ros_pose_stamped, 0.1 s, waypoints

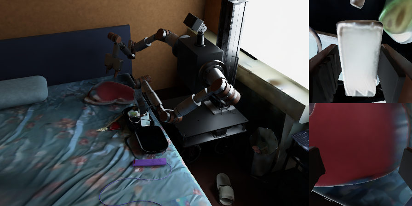R 467 -455 205, 27 2 -96, 59 -79 15, 72. L 357 -39 79, -11 -14 -98, -1 -99 14, 33. Camera 821 1538 1290, -28 -78 -56, -94 34 0
right_pose: {position: {x: 0.4675, y: -0.4548, z: 0.2049}, orientation: {x: 0.937, y: 0.321, z: 0.135, w: 0.033}}
right_gripper: {position: 0.0720}
left_pose: {position: {x: 0.3570, y: -0.0390, z: 0.0785}, orientation: {x: 0.996, y: -0.007, z: -0.052, w: 0.070}}
left_gripper: {position: 0.0326}

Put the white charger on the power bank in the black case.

left_pose: {position: {x: 0.3570, y: -0.0391, z: 0.0776}, orientation: {x: 0.997, y: -0.008, z: -0.048, w: 0.067}}
left_gripper: {position: 0.0263}
